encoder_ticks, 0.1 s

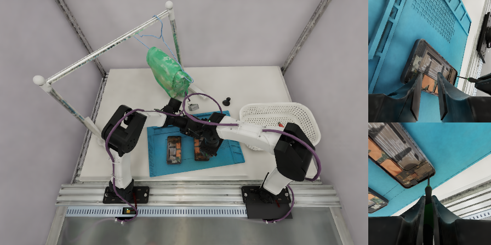R joints 54 97 70 -63 7 87, 161 -59 72, 8 -10 -99, -54 -84 4, 11. L joints -30 116 62 -1 53 -12, 275 -20 33, -11 -87 -48, -54 -35 76, 23. Camera -111 27 851, 49 2 -87, 0 -100 -2
2660,3154,2840,1328,2132,3038,11,1704,3372,2758,2042,2657,1915,23

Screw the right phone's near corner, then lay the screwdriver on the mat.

2661,3107,2834,1295,2155,3156,0,1703,3375,2750,2043,2633,1940,24
